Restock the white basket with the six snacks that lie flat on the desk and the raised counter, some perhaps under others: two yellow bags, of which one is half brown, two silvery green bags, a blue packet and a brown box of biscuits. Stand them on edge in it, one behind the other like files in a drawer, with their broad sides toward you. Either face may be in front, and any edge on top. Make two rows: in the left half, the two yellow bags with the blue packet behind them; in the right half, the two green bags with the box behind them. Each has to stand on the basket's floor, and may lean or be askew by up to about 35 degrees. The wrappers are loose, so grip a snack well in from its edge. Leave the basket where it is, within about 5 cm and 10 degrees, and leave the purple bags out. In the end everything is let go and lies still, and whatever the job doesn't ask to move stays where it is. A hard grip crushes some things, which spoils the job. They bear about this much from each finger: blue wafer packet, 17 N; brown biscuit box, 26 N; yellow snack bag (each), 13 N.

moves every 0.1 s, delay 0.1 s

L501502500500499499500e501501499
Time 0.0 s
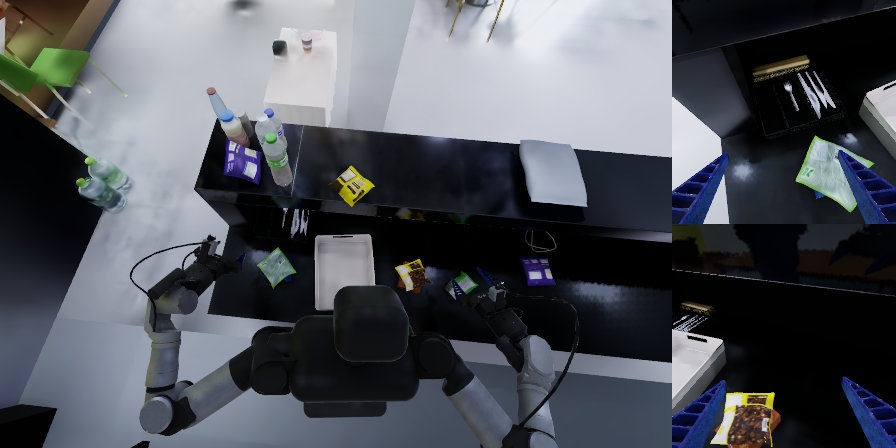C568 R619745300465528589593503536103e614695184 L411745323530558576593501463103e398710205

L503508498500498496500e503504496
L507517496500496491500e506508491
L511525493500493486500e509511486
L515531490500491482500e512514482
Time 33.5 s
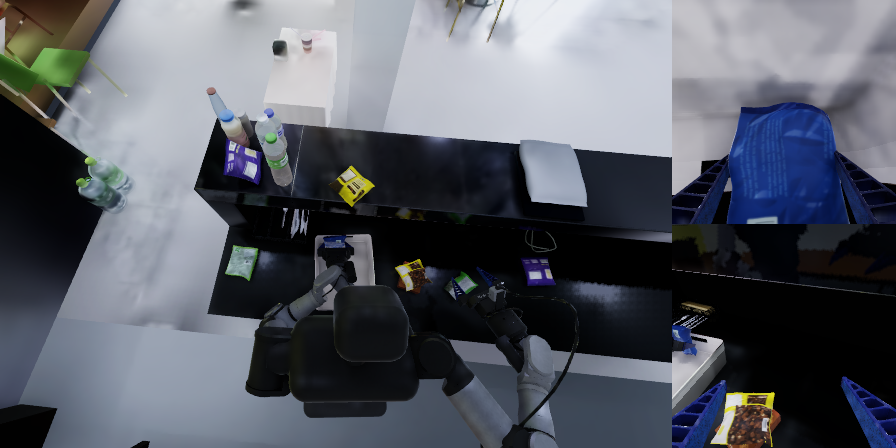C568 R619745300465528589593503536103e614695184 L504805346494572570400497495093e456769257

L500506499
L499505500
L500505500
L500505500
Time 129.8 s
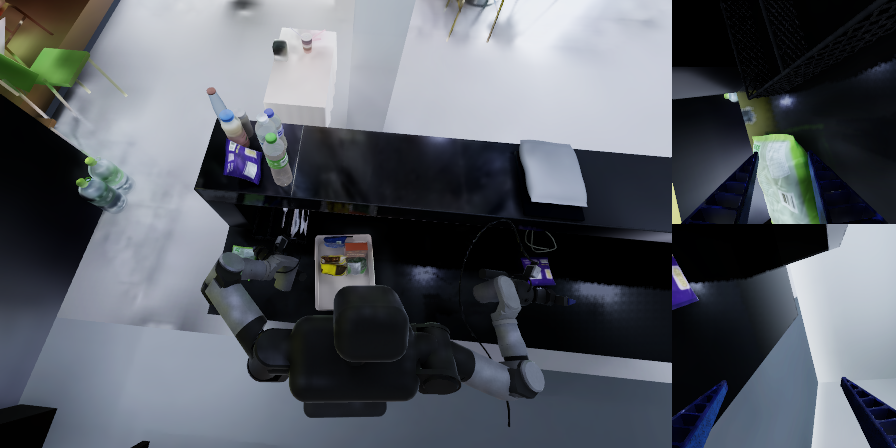C568 R709756278596527500526407473102e633724220 L414807334437561547556578472048e421714292

L494490472499483510500e521510511
L498489476499486509500e518509509
L499489480499490508500e515507507
L501491486500493506500e511505505
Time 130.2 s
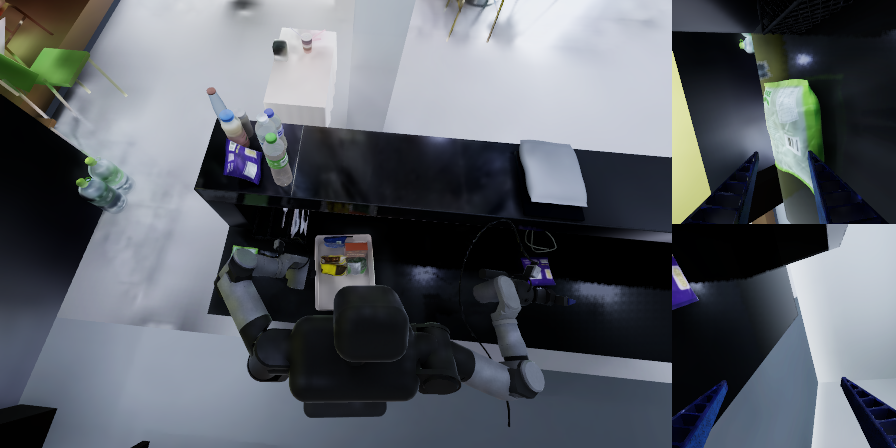C568 R709756278596527500526407473102e633724220 L412804324422553532550584482048e427717295

L501495492500496504500e507503503
L500498497e503502501
hold
hold
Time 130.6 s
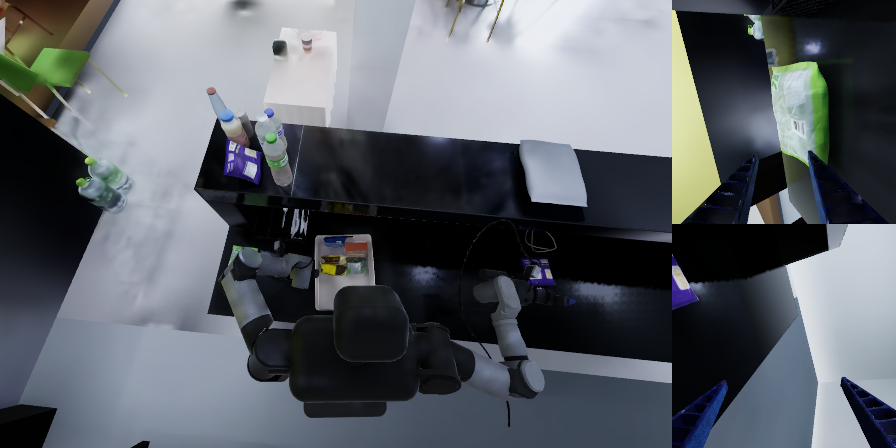C568 R709756278596527500526407473102e633724220 L412802321418550528547587484048e430719296

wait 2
L500510501e503507500
L500528503e510519499
L501533503e512523499
L499517501e506512499
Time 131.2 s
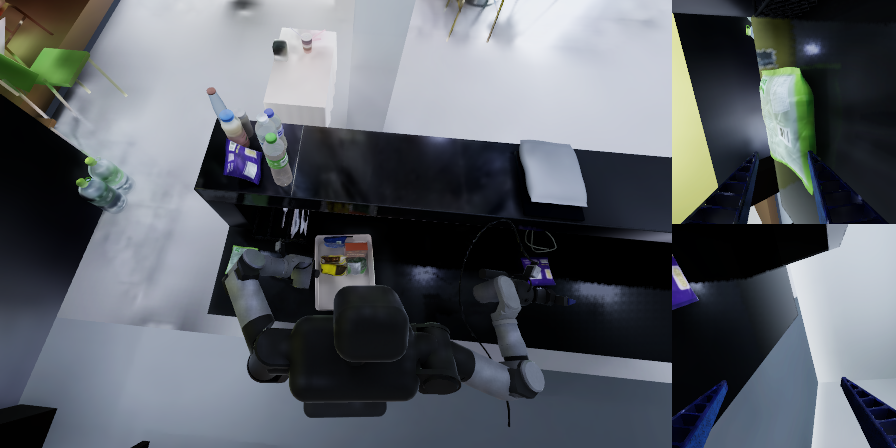C568 R709756278596527500526407473102e633724220 L412808322418550528547587485048e432722296

L499504501
hold
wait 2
L500503500
L500504500
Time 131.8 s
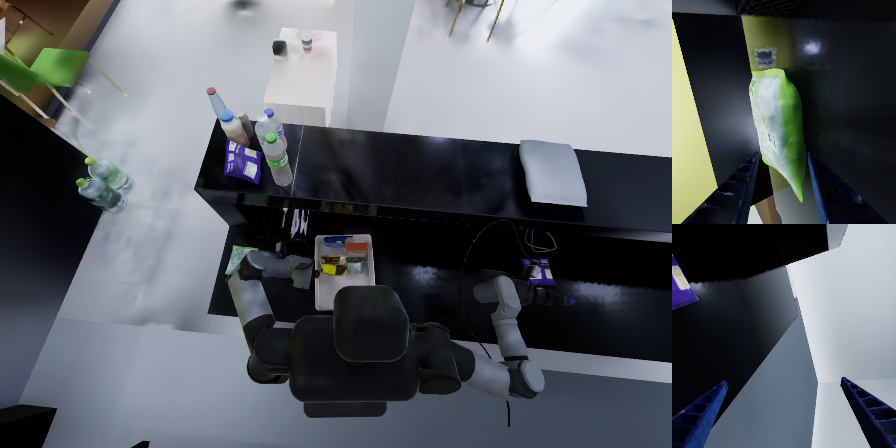C568 R709756278596527500526407473102e633724220 L412811322418550528547587485048e433725296

L500505500
L500504500e493510493
L500504500e492511491
L498505497
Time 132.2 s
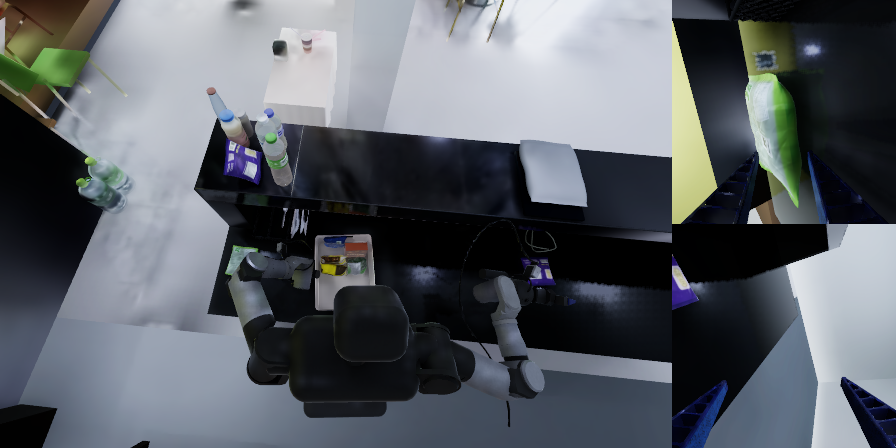C568 R709756278596527500526407473102e633724220 L412813323418550529547587484048e433727295

L498504499
L500503500
L501504500
L500505500e497507495
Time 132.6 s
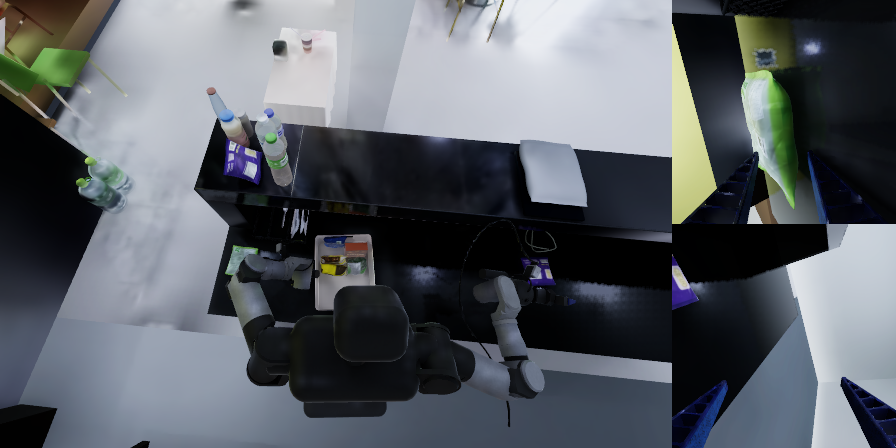C568 R709756278596527500526407473102e633724220 L412814322418549528547587484048e432729293

L500500500
L500500500500500500500
hold
hold
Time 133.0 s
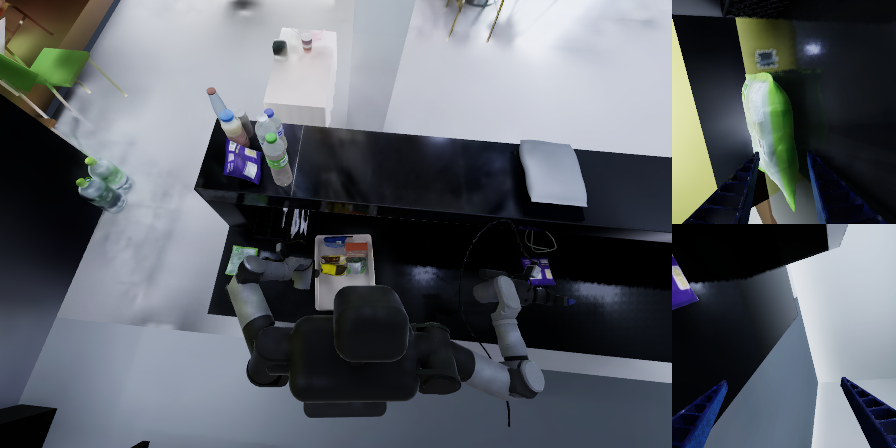C568 R709756278596527500526407473102e633724220 L412814323418549529546587485047e431730293

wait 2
L497499499
L495498498499499499500
L491498500
L491499503
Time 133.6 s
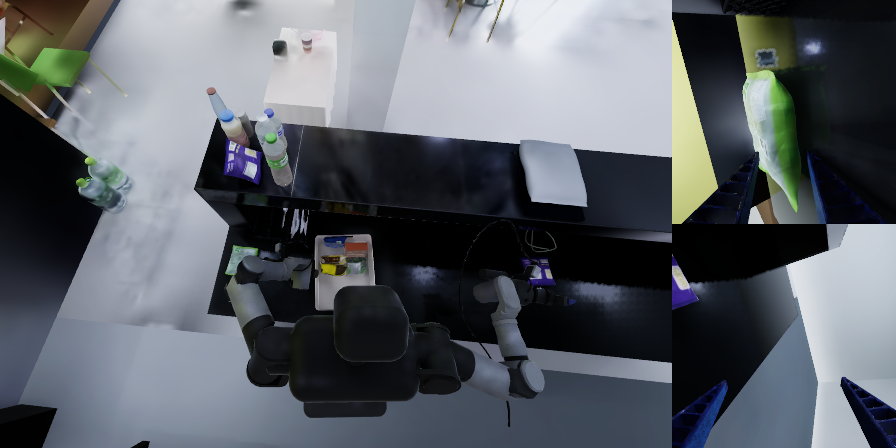C568 R709756278596527500526407473102e633724220 L410814322418549528546587484047e430730292

L490499505
L489499505
L488499505e490501494
L488499505e489502493
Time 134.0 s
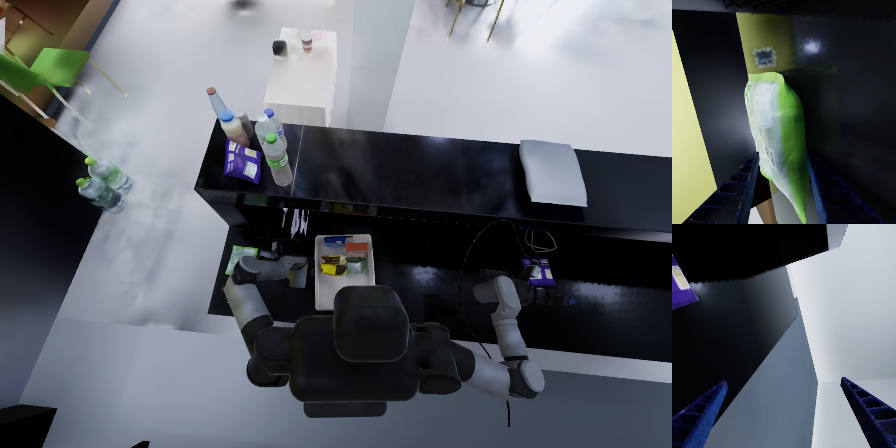C568 R709756278596527500526407473102e633724220 L406814325418550528547587483047e428729291

L493502500500499500494
L500504499500500500494
L504506499500500499487
L504506500501500499487
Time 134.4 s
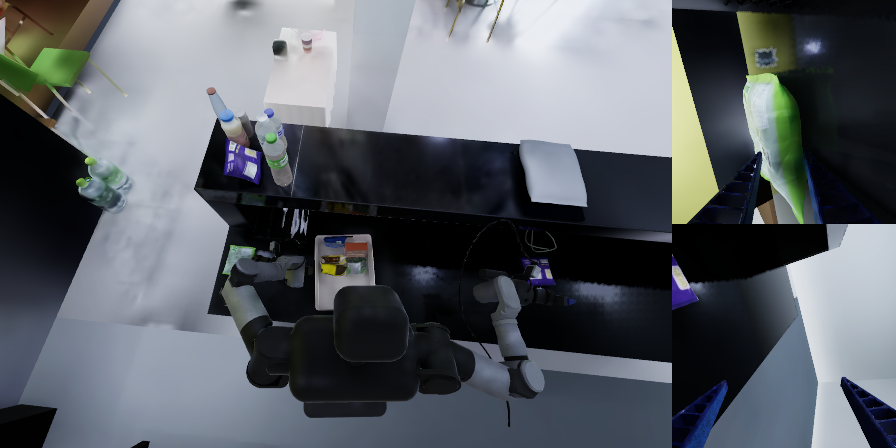C568 R709756278596527500526407473102e633724220 L404815324418550528547587483037e427731290

L503504500501500500487
L502502500500500500487
L501502499500500499487
L501502499500500499487
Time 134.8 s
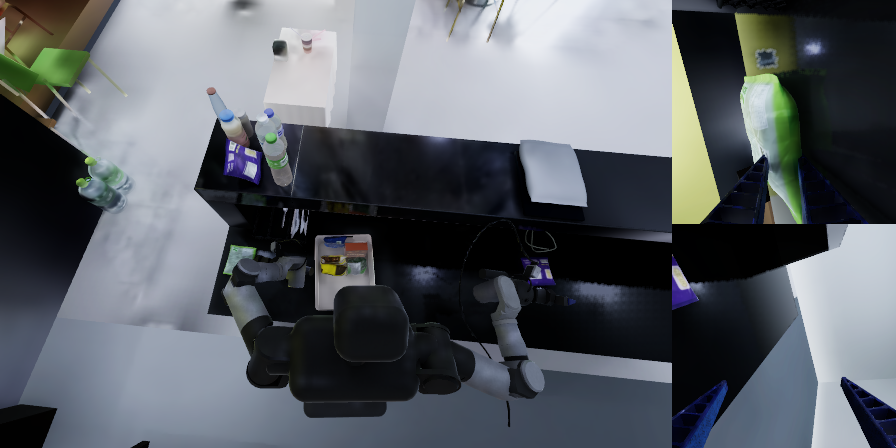C568 R709756278596527500526407473102e633724220 L405816325418549528546587484028e427731290

L501502499500500499494
L501502499500500499494
L502497499500500499494
L502492499499500499504
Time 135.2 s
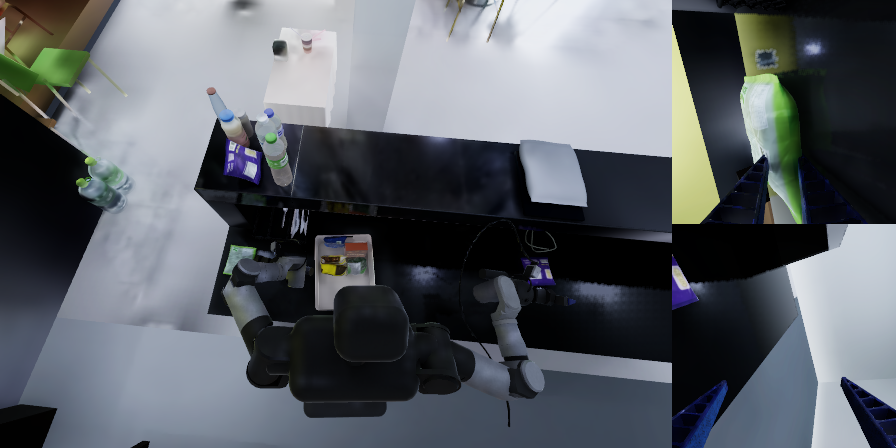C568 R709756278596527500526407473102e633724220 L405816324418549528547587484028e427731290

L503482499
L503474501
L508470502497503496500
L511469503492506491500
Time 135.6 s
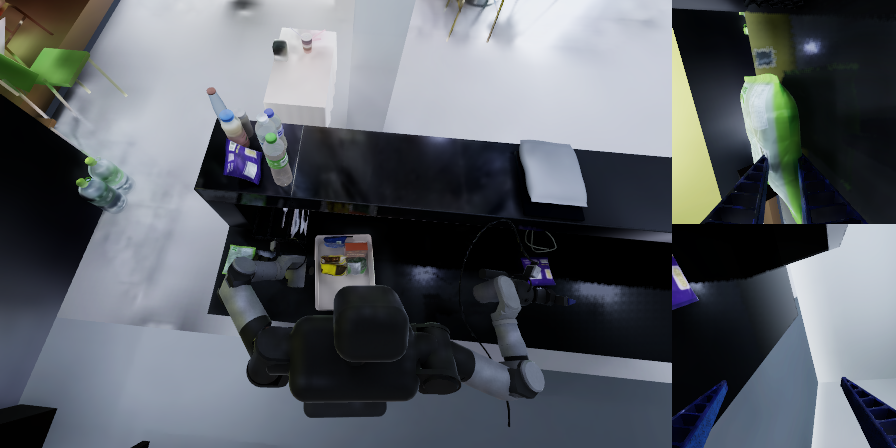C568 R709756278596527500526407473102e633724220 L406809323419552528548586481028e424726290

L515468505490507489500
L519468506490507489500
L522468507491508489500
L523468508491508488500
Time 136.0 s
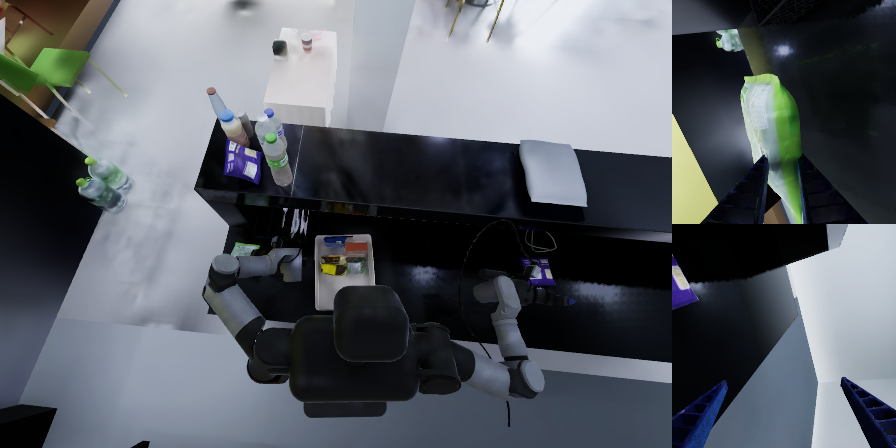C568 R709756278596527500526407473102e633724220 L414796324432569525558572461028e416709289

L525468507490507488500e495461497
L525467508491507489500e499462498
L526467509491508490500
L527467508491507489500
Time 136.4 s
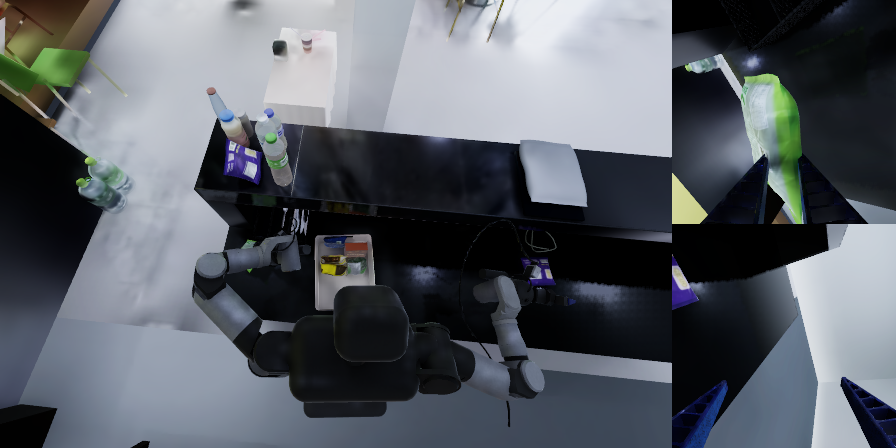C568 R709756278596527500526407473102e633724220 L424784325447583518563553444028e414696287

L529467509492507489500
L529467510492507489500
L531468509491507489500
L530467510491506489500
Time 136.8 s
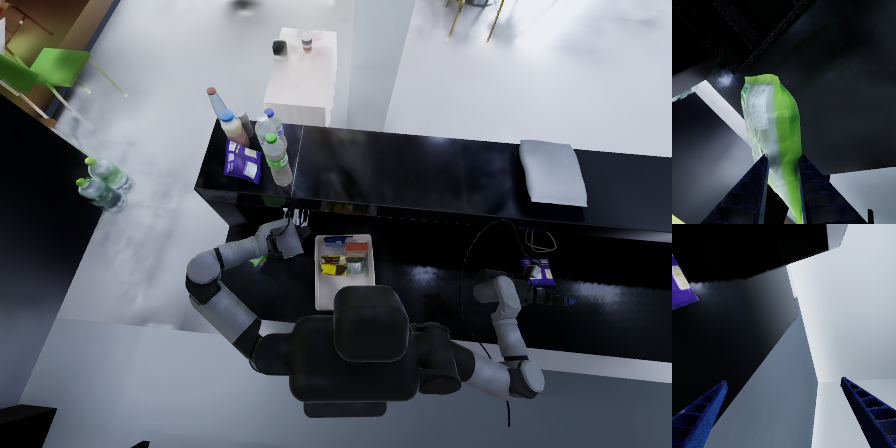C568 R709756278596527500526407473102e633724220 L437772327463593510563532430028e415689287

L518479507495503494500e509486503
L505491505e505490501
L498498501
hold
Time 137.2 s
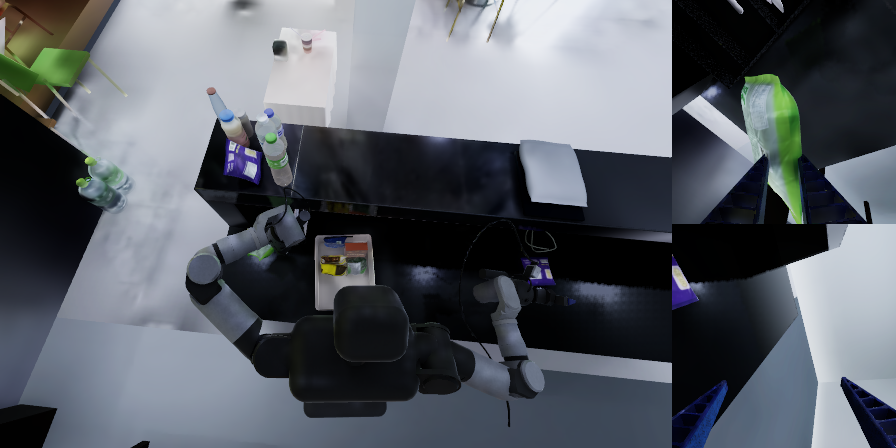C568 R709756278596527500526407473102e633724220 L442767329469595506563526427028e418685288

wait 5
L515498496498503498500e504500503
L554491484494509490500e513501511
L597478467488519482500e525502519
L615466446484526478500e533503523
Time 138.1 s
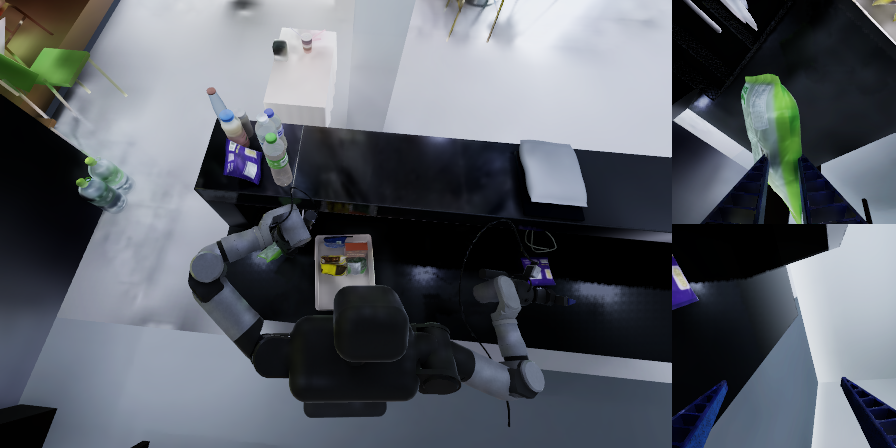C568 R709756278596527500526407473102e633724220 L462763321482598499556510417028e423686291

L607458432483529479500e535503521
L579458433485527483500e531503517
L545470454490519489500e520502510
L517487481496508495500e508501504
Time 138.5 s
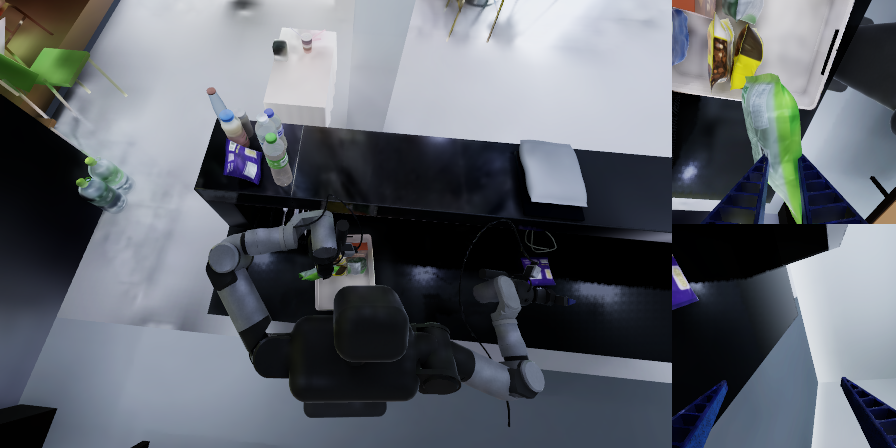C568 R709756278596527500526407473102e633724220 L495748296503598480522480405028e433687298

L504497496
hold
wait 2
L505505499499501499500e503502502
L518518499496503497500e511507506
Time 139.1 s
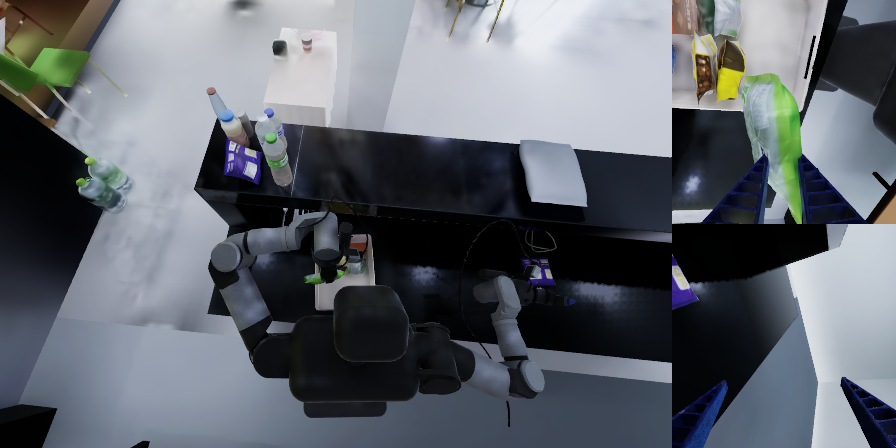C568 R709756278596527500526407473102e633724220 L497748295504598479520479404028e437688299

L534535500493506494500e520513510
L543550501491507492500e527518512
L544560503493508491500e531521511
L539565505496507492500e531522509
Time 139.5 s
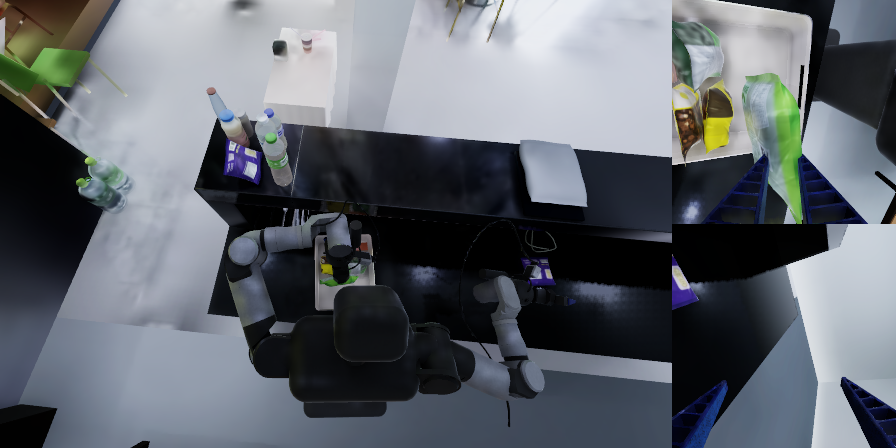C568 R709756278596527500526407473102e633724220 L514766295512594468505467406028e445693303

L531563505498507494500e530521507
L520553506500506496500e524517504
L510534506501503498500e514510502
L503514504e505504501
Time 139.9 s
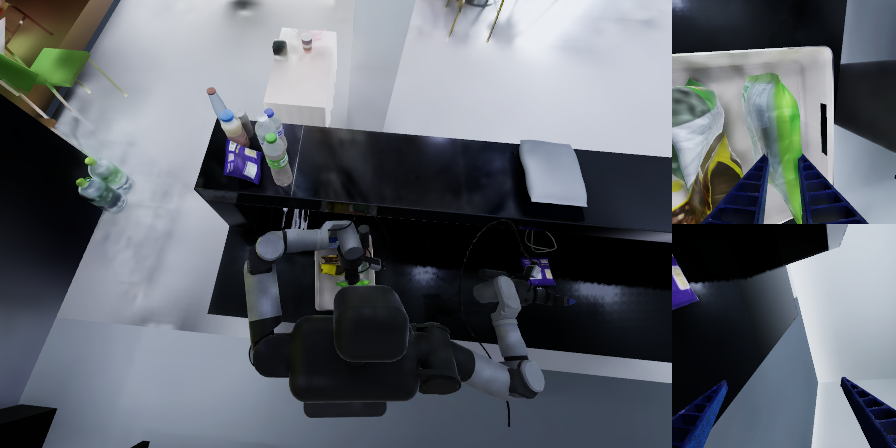C568 R709756278596527500526407473102e633724220 L523786296516593466495466406027e455700305

L501504502
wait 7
L499501501
L499503503
L500504504
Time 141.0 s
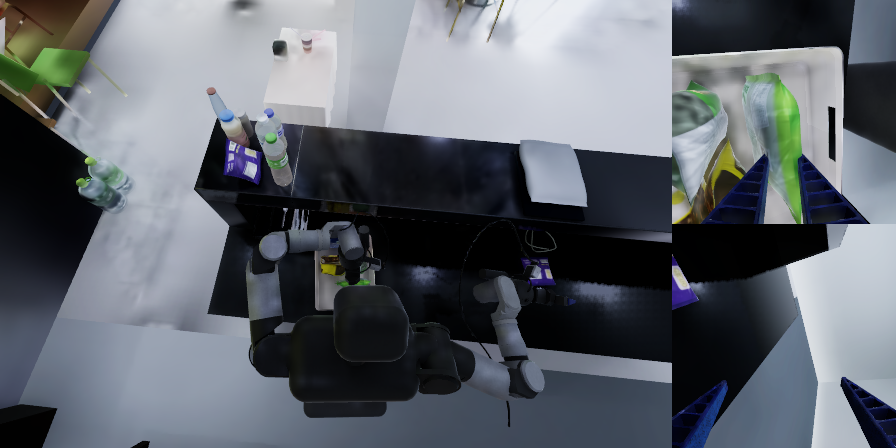C568 R709756278596527500526407473102e633724220 L524788297516593466495467406027e456701305

L500503503
L499503503501500500500
L499504503
L499504503
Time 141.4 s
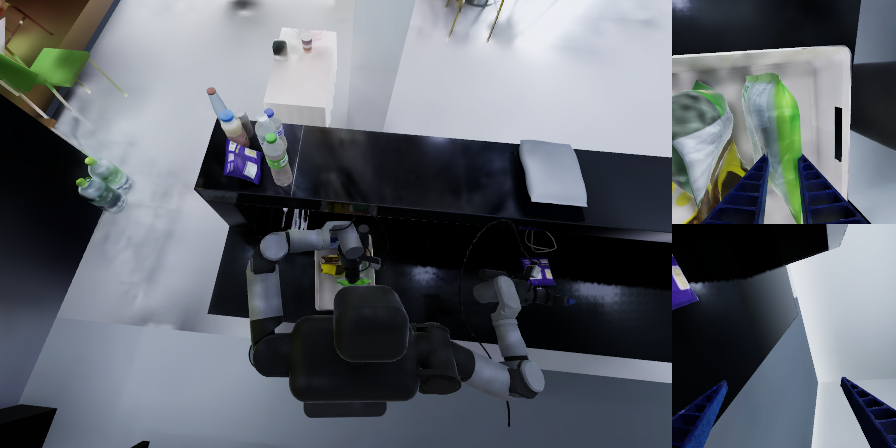C568 R709756278596527500526407473102e633724220 L524789298516593467495467406027e456702305

L500503502
L500503501
L500504500
L500505501
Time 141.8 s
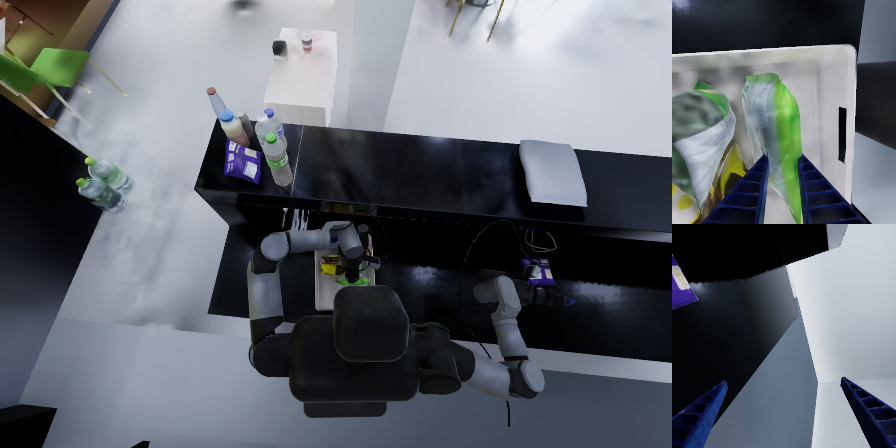C568 R709756278596527500526407473102e633724220 L524791299516593467495467406027e457702305

L500504501
L500500500
L500500500
L500499500
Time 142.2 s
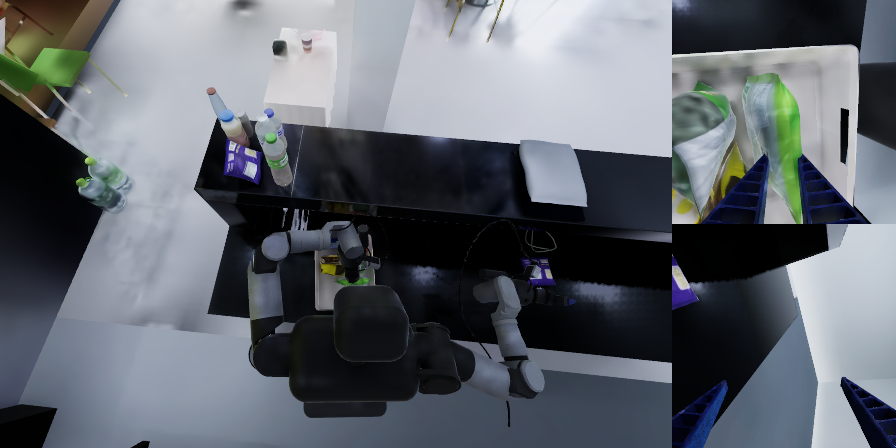C568 R709756278596527500526407473102e633724220 L524791299516593467495467406027e457703305

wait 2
L500498500
L500498500500500500514
L500498499500500500509
L500498499500500500513
L500498500500500500508
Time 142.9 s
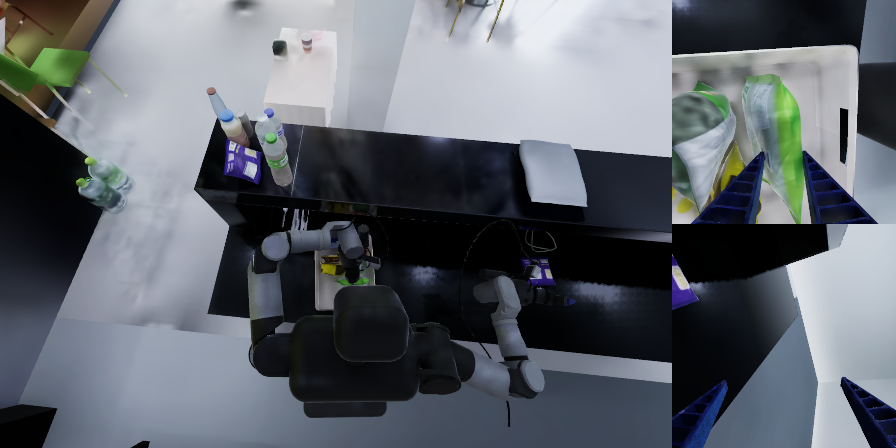C568 R709756278596527500526407473102e633724220 L524791299516593467495467406038e457703305

L500498501500500500505
hold
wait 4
L499494501
L499489502
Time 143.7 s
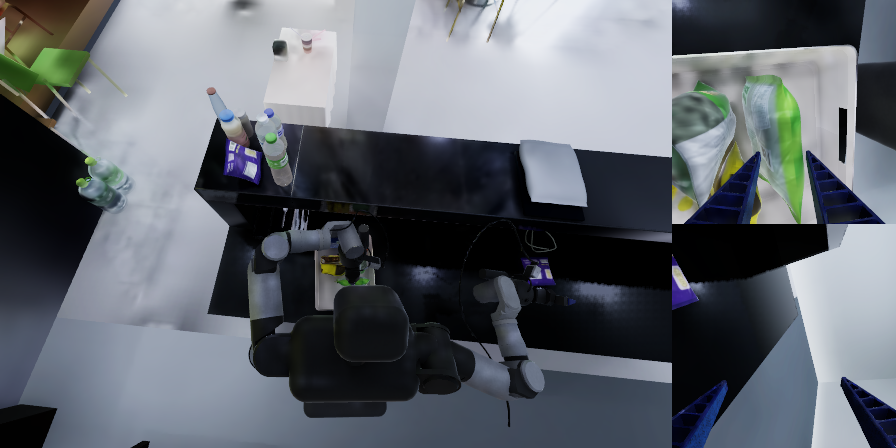C568 R709756278596527500526407473102e633724220 L524790299516593467495467406045e456701305

L499476503
L498466503
L505454504504506497500
L511448503507513496500
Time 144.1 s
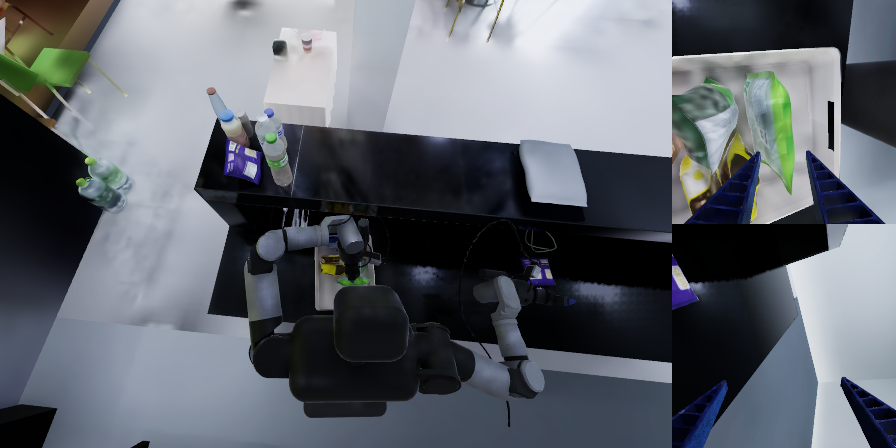C568 R709756278596527500526407473102e633724220 L523779301516593467494468405045e455697305

L509467501505509497500
L503490500502502499500
L499502499
hold
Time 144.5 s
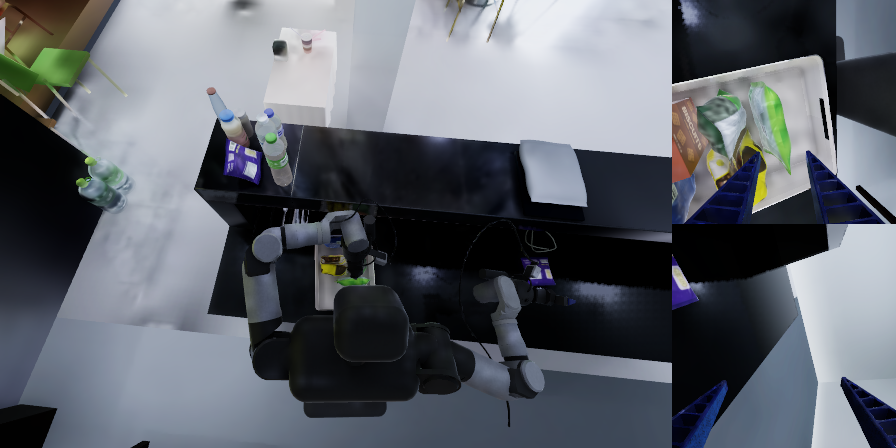C568 R709756278596527500526407473102e633724220 L526768301516594471484474405045e455689303

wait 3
L498489504502503497500e493491498
L495468511508508491500e479474491
L495461513510508490500e475469489
L497478505505505495500e487483493
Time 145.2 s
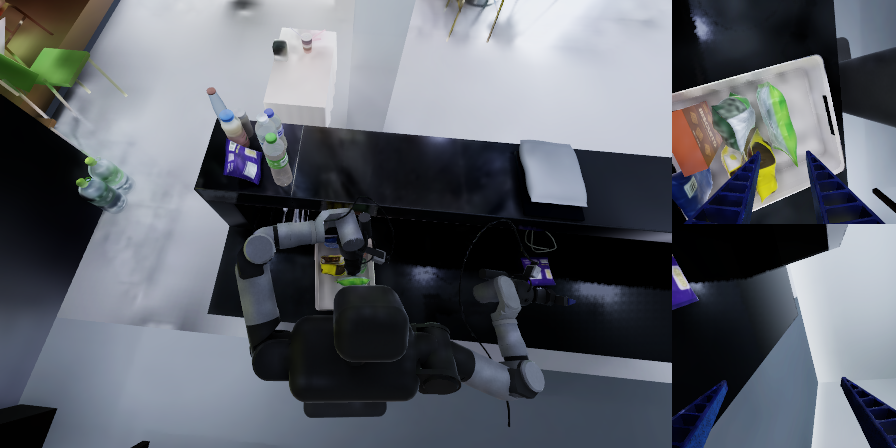C568 R709756278596527500526407473102e633724220 L524759305523595477475483405045e451685302

L500494500
hold
hold
hold
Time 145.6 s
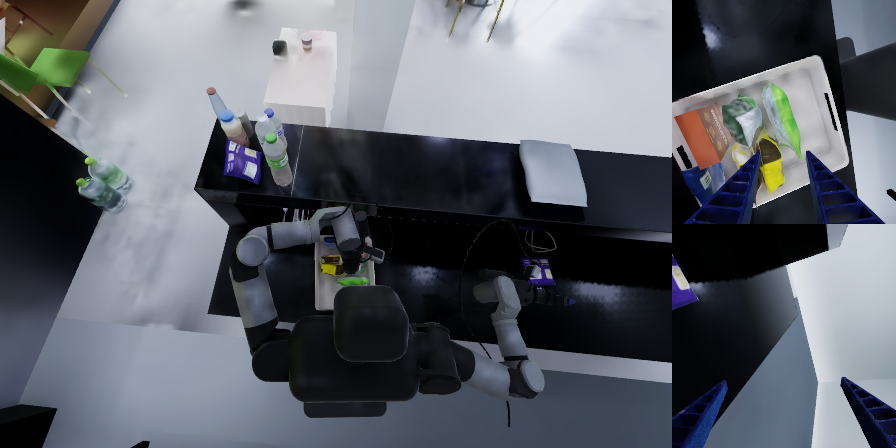C568 R709756278596527500526407473102e633724220 L524757305523595478473484405045e449682301

hold
hold
hold
hold
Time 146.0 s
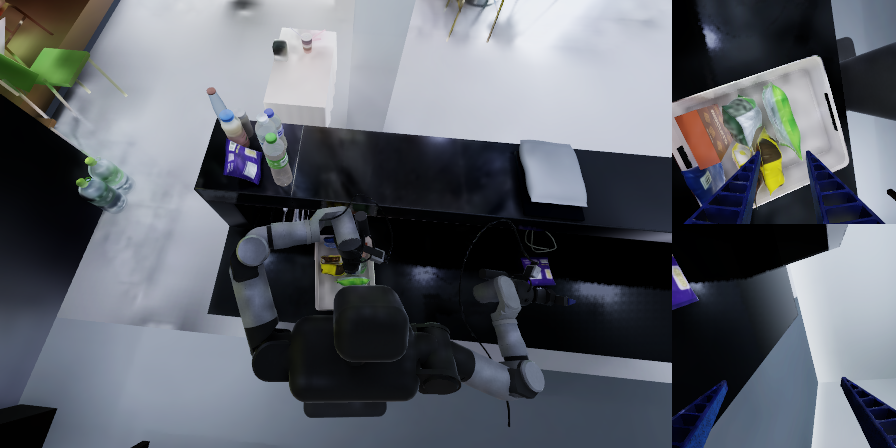C568 R709756278596527500526407473102e633724220 L524757305524595478473484405045e449681301

hold
hold
hold
hold
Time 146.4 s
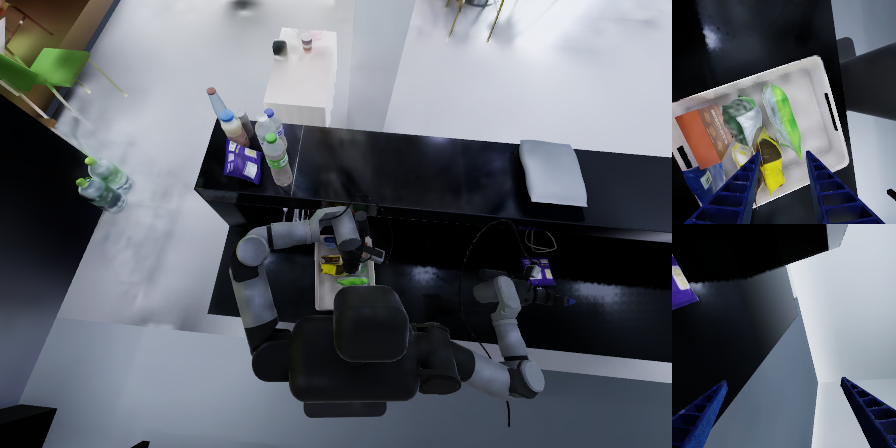C568 R709756278596527500526407473102e633724220 L524757305524595478473484405045e449681301

hold
hold
hold
hold
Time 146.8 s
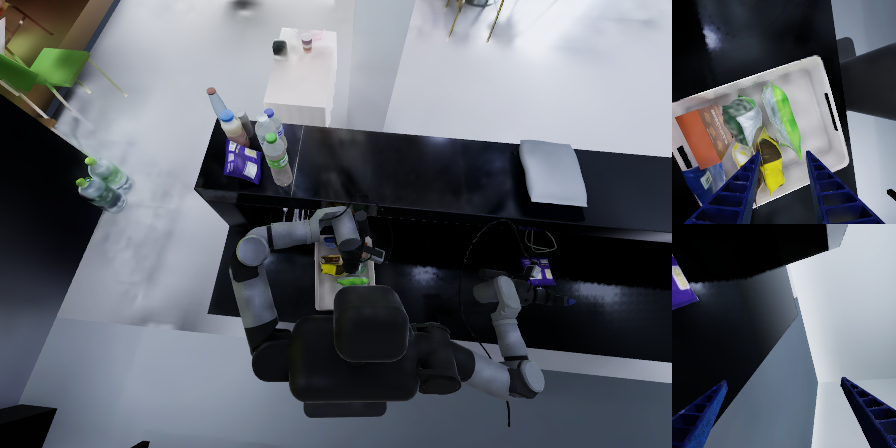C568 R709756278596527500526407473102e633724220 L524757305524595478473484405045e449681301

done
